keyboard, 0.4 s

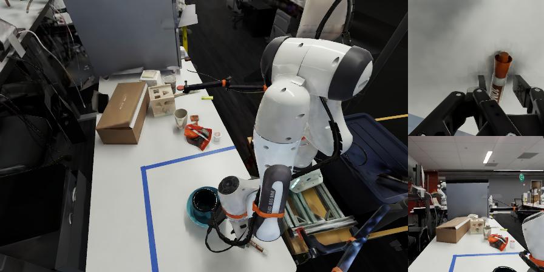R 177 880 238, 30 93 -20, 57 -1 83, 36. Camera 899, 0 74 67, 100 0 0

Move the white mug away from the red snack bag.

-
